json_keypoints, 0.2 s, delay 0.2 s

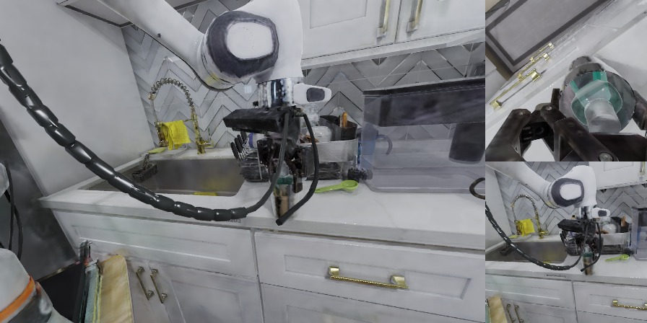R 511 -146 80, 0 0 -100, 1 100 0, 70. Camera 238 -394 273, 53 78 -33, 80 -59 -12
{"arm": {"points": [511.2, -145.8, 199.6, 510.9, -190.7, 79.6, 511.7, -100.9, 79.6]}}

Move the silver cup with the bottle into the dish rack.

{"arm": {"points": [509.0, -145.5, 209.7, 509.2, -169.8, 89.7, 509.3, -120.6, 89.8]}}
